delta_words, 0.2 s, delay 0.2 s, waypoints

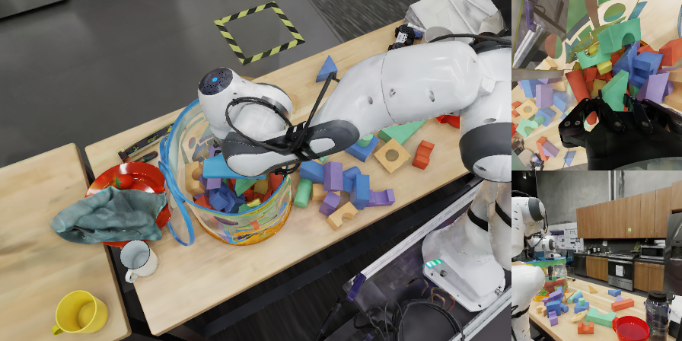R -19 896 440, 17 98 -8, -98 17 11, 46. Camera 1030, 0 89 45, 100 0 0

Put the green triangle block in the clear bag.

R right 6 away 3 tipaway 2 close 41
